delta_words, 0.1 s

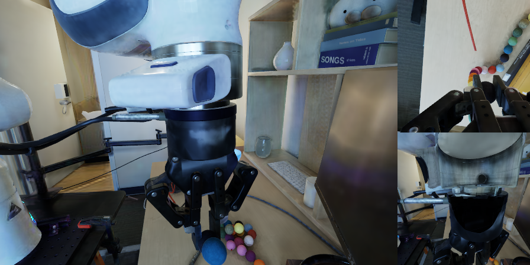R 2 192 198, 1 100 -2, 95 0 32, 20. Camera 456, -1 28 96, 100 3 0

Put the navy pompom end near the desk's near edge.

R left 41 down 26 away 7 tipaway 1 close 20
